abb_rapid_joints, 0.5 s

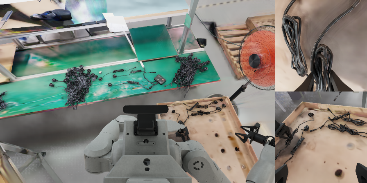R joints 47 -39 -57 85 -28 -14 91, 216 -686 155, 59 65 -49, 59 -76 -29, 89. L joints 40 -3 -97 -83 -50 10 67, 256 -330 -68, 6 -25 -97, -12 96 -26, 21. Camera -94 17 1286, 50 2 -87, 0 -100 -3
T_ROB_R: MoveAbsJ [46.5,-39.0,-57.3,84.6,-28.1,-13.9,90.9], vmax, fine, tool0;
T_ROB_R: g_MoveTo 89.4;
T_ROB_L: MoveAbsJ [39.8,-2.6,-97.0,-82.8,-50.2,10.4,67.3], vmax, fine, tool0;
T_ROB_L: g_MoveTo 21.5;

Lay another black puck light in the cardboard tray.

T_ROB_L: MoveAbsJ [34.9,-2.9,-96.0,-79.8,-53.6,8.0,66.2], vmax, fine, tool0;
T_ROB_L: g_MoveTo 44.3;
